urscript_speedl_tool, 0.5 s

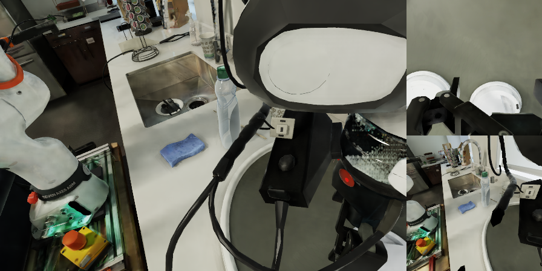R 142 327 119, -1 100 0, 45 1 89, 88. Camera 415, -12 67 73, 98 18 0

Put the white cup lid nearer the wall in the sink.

speedl(in_tool([-0.099, -0.003, 0.026, 0.00, -0.01, 0.32]), a=5)
rq_move(0)
